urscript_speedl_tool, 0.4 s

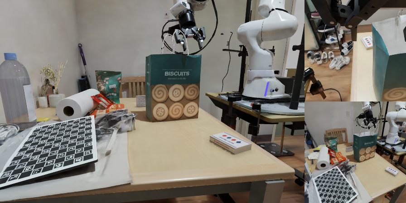R 186 -74 796, 13 88 -45, -99 10 -11, 71. Camera 230, 0 21 98, 100 1 0

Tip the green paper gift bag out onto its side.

speedl(in_tool([0.017, 0.016, 0.020, 0.07, 0.04, -0.23]), a=5)
rq_move(53)
